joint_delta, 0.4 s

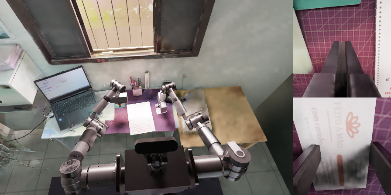R joints 161 -100 -110 -29 17 99 -76, 590 -127 13, 0 1 -100, 100 9 0, 42. L joints -144 -93 136 -62 -36 104 -40, 613 227 92, 0 0 -100, -6 -100 0, 0. Camera -159 38 1314, 56 -3 -83, -8 -100 -2

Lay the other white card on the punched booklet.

R497495501435499560523497 L500500500500500500500501
